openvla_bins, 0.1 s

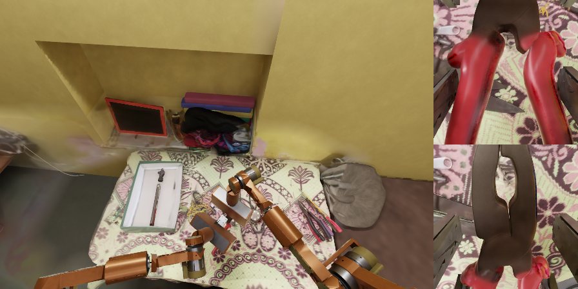R 54 297 854, 0 62 78, 78 49 -39, 50. L 21 334 835, 30 24 92, 78 49 -38, 53. Base. Camera 995, 0 -62 -78

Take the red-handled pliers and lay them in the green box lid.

128 124 122 128 128 128 147 128 128 128 128 128 128 36 128 128 128
